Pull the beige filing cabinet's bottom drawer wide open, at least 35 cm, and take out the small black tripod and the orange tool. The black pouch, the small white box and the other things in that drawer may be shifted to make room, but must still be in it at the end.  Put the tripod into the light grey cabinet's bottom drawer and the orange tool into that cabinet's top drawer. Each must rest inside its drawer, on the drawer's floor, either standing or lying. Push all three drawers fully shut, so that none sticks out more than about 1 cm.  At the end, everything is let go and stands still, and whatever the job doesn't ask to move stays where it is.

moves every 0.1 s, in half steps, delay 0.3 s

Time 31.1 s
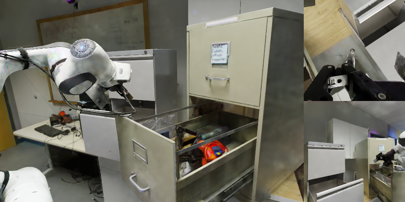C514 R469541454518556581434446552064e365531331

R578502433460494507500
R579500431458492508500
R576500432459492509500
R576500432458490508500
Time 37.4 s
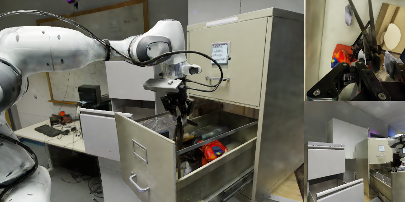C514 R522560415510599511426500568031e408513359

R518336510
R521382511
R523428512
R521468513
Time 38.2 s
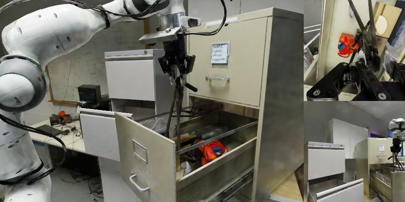C514 R523527414510599510426500567031e421514365

R499480502
R497484501
R496492498
hold
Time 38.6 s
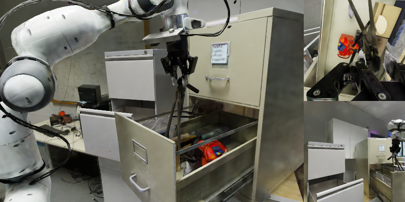C514 R524527415508599509426500568031e424514367

R498504499
R498506499
R498506499
R498506499
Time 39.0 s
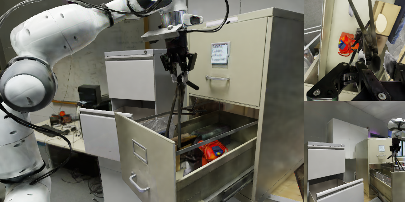C514 R524525415510599510427500568031e424514367

R498506499
R498504499
hold
hold
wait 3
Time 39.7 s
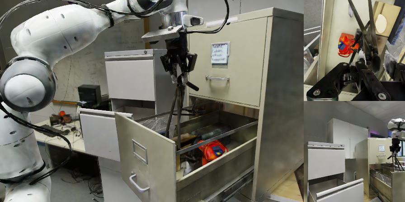C514 R524526415509599510427500568031e424514367

hold
hold
hold
R504502502
R504500502
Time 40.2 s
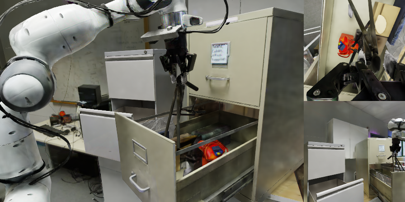C514 R523525415509599510427500568031e423514366

hold
hold
hold
R491460522502492494490
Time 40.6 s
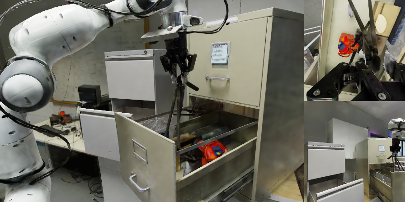C514 R523526415509599510427500568031e423514366

R479418545505482489490
R469404569507474483490
R462406582508468482490
R460428585508464482490
R464446582507464483490
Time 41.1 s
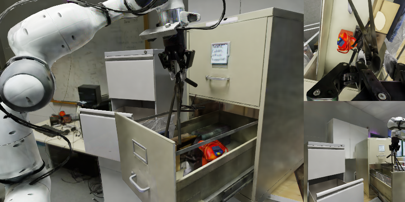C514 R522521419513598512425502566031e423514367

R470456578508464482490
R471460581508464480490
R468462582508464480490
R463468584508462480490
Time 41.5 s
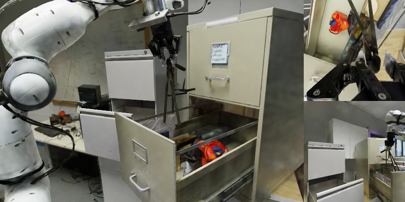C514 R515510431521596519416508554031e422514368

R459474587510462482490
R459480583510462482490
R458486584510462487490
R456492586511462489490
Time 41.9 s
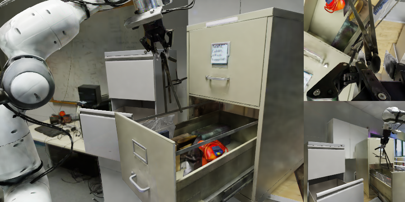C514 R510503444527592527409515540031e419514368

R455496587512462492490
R452504588512462496490
R450510588513462499490
R451512586513462501490
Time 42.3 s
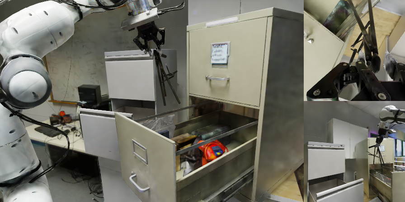C514 R503500458529588537405521523031e416513368

R451520586513462505490
R452524584513462510490
R454528585512464514490
R456536586513464516490
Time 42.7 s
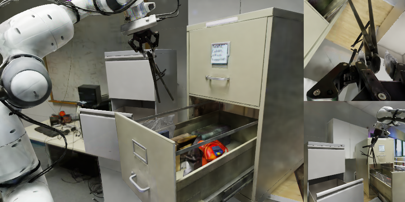C514 R495502471521586546402520507031e415513369

R458540586511464520490
R459542583512466522490
R460546581510466522490
R459546578510468524490
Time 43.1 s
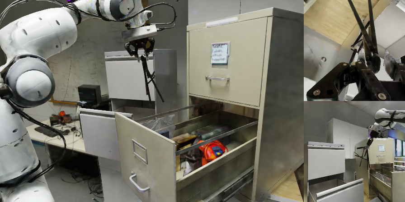C514 R488506480509585552401514494031e416513370

R456548579510468524490
R452550578506470522490
R451552575505470519490
R450552572503472519490
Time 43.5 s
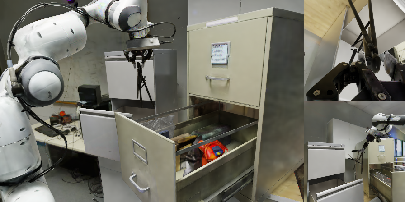C514 R481515492490583555402502478031e420514374

R447552569500474515490
R449552565499476513490
R449550565498476510490
R448550563498478506490
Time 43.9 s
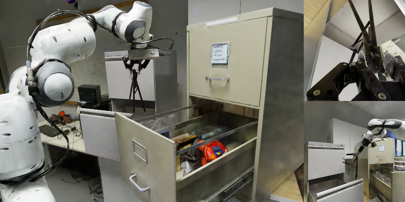C514 R474524501478582553405495468031e423516378

R450552562495480502490
R455554561492482499490
R456556560488484493490
R458556560487488490490
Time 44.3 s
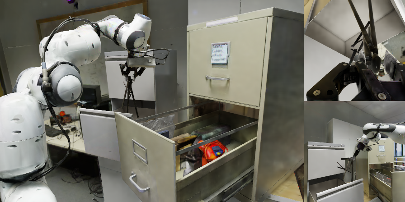C514 R466533509470583547409490459031e425518383

R459554561486490488490
R460556559485494485490
R461558557483494484490
R462560556481496483490
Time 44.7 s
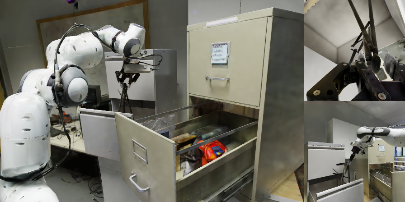C514 R456545517471588537413491452031e426520389

R465564553483498484490
R468568552482498486490
R469572548484498487490
R475576544486498488490
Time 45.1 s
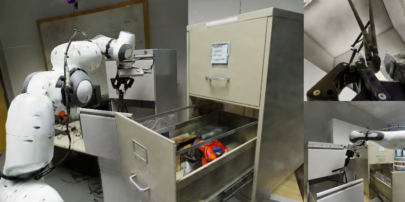C514 R449556523480594527414495450031e425522396

R479580541489500491490
R482582538489500491490
R487586531490500492490
R488592523492500494490
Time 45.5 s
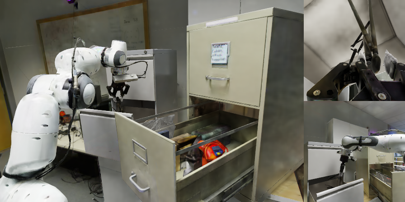C514 R444566528486597519414498448031e424525401

R490594520493502495490
R495590513495502496490
R497586507495502496490
R501570503
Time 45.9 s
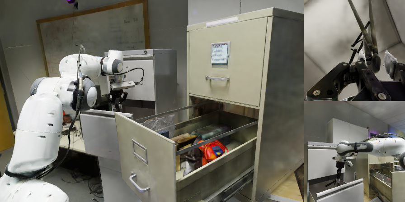C514 R440580532491599514415500447031e424528406

R503556499
R505534498
R508518497
R508508497
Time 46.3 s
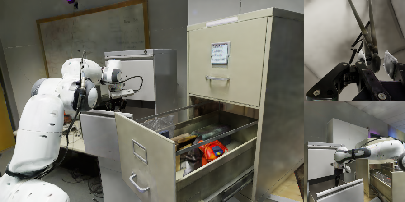C514 R439593534493599512416500446031e424529407

R509508495
R509508495499504502540
R509506495499504502540
R509506495499504502540
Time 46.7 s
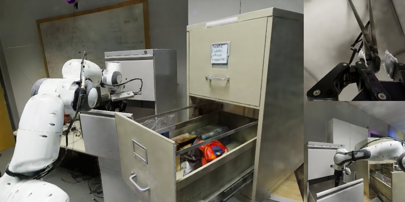C514 R438595534493599512416500446031e424529407

R509506493497504501540
R508496492497504501534
R508484492497502501526
R504458491497502501518
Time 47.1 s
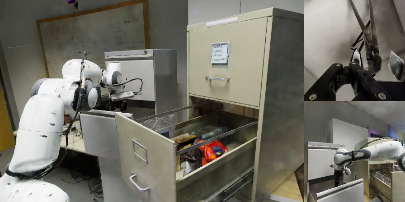C514 R439595534493599512415501447050e424529407

R505432489497500501510
R503400482499504497500
R502376479500506496500
R494370474504514484500
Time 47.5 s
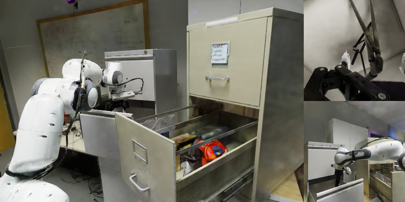C514 R440593534493599513415501448079e424528407

R486374472506520474500
R475400472509526467500
R469426470509528463500
R469454470510530461500
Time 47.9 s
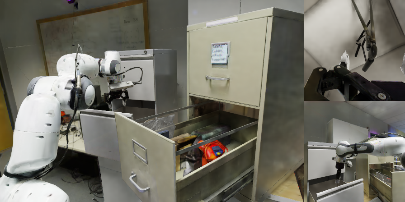C514 R441574531500598517412509453080e421525403

R475472472512532460500
R477482473514532460500
R479486472517532459500
R480486466520530463500
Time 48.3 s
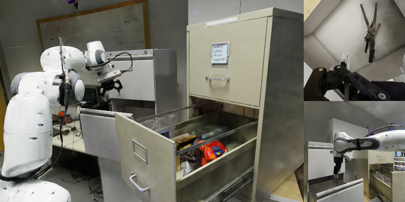C514 R436563529522595522410529467080e415521396

R480488464519528465500
R484490465516522472500
R490492468513516479500
R492494473513512484500
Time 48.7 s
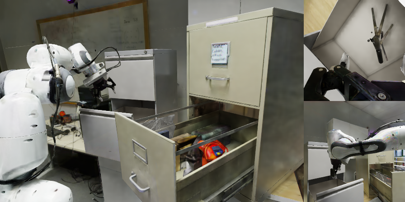C514 R432560526542587524413547483080e410518391

R495494476512510488500
R494494478510510487500
R491494479509508489500
R491494481509508489500
